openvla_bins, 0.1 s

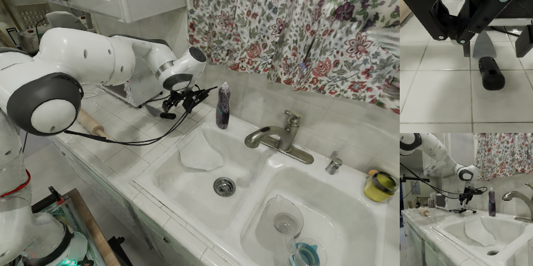R -140 -122 951, -39 42 82, 60 -56 57, 60. Camera 687, 0 -71 -70

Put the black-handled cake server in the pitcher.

127 127 130 127 127 128 172
